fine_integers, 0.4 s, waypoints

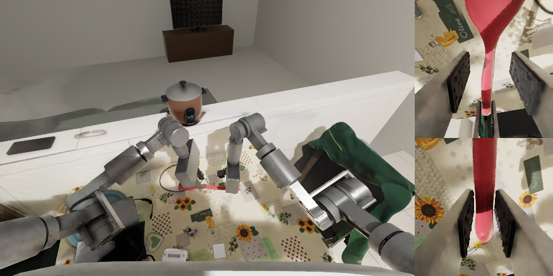R 523 -82 136, 1 1 -100, 100 -8 1, 18. L 535 41 157, -1 -30 -95, 100 -8 1, 38. Base. Camera 60 2 850, 73 1 -68, 0 -100 -1
52283,-8189,13600,23113,21277,162,1788,53496,4079,15719,21422,19721,-3116,3769,0,0,0

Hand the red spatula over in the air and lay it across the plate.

52289,-8202,13601,23101,21261,192,0,53433,3532,13428,21472,19651,-3111,3624,-1,1,3
